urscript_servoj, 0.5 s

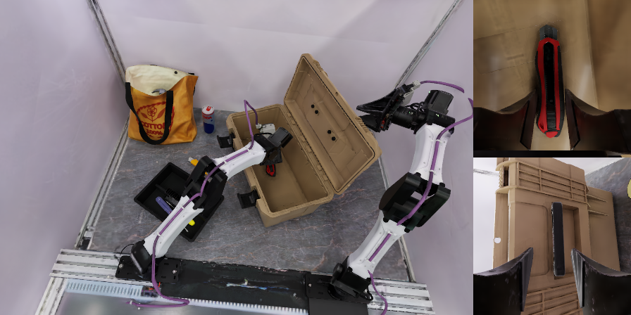R joints -25 122 125 -50 -72 29, 482 -337 330, 58 79 -20, 10 -31 -95, 54. L joints -42 150 132 -43 -20 -51, 464 -79 31, 58 -6 -81, 17 -97 19, 36. Camera -144 30 953, 55 3 -84, 9 -100 3
servoj([-0.4286, 2.1292, 2.1785, -0.8690, -1.2616, 0.5072]) # right
rq_move(88) # right
servoj([-0.7380, 2.6155, 2.3109, -0.7474, -0.3496, -0.8862]) # left
rq_move(142) # left

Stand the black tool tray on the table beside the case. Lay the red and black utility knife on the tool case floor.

rq_move(85) # right
servoj([-0.7385, 2.6144, 2.3619, -0.8055, -0.3461, -0.8746]) # left
rq_move(74) # left
